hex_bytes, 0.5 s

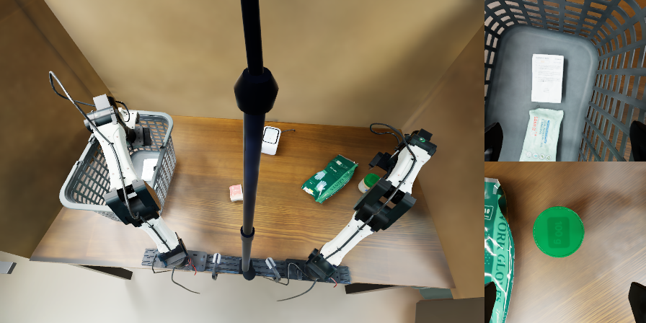R 577 794 458, 15 97 18, 74 1 -67, 101. L -379 693 526, -3 91 40, 99 -2 12, 86. Camera 979, 1 84 54, 100 -1 0

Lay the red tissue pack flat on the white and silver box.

8008038088017F4800004752ABE6A87F97DA7EB27E
